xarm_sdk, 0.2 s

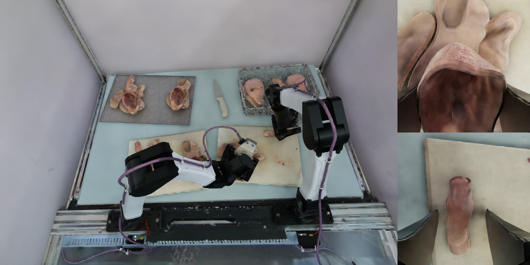R 344 -294 26, -1 -41 -91, -100 3 0, 58. L 208 -105 28, 69 -44 -58, -56 -83 -4, 76. Camera -200 16 931, 53 4 -85, -2 -100 -6
right.set_servo_cartesian([343.7, -293.7, 26.0, 180.0, -24.4, -91.9])
right.set_gripper_position(591)
left.set_servo_cartesian([207.8, -105.2, 28.3, -175.9, -54.2, -37.5])
left.set_gripper_position(770)

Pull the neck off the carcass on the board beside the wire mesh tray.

right.set_servo_cartesian([343.0, -294.7, 39.6, 180.0, -24.8, -91.7])
right.set_gripper_position(596)
left.set_servo_cartesian([200.7, -86.0, 6.6, -171.1, -48.8, -41.4])
left.set_gripper_position(550)
